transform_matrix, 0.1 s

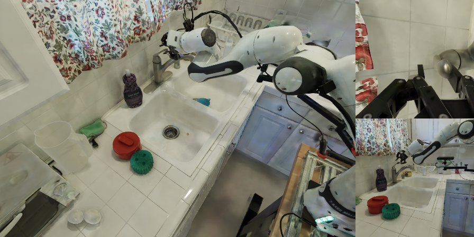R 920 -249 258, 84 -23 -50, -52 -3 -86, 39. Camera 344 476 766, 36 -54 -76, -83 -56 0
matrix: -0.184 -0.518 0.835 0.920 -0.973 -0.027 -0.231 -0.249 0.142 -0.855 -0.499 0.258; gripper: 0.039

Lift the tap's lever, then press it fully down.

matrix: -0.200 -0.466 0.862 0.944 -0.972 -0.013 -0.233 -0.258 0.119 -0.885 -0.450 0.270
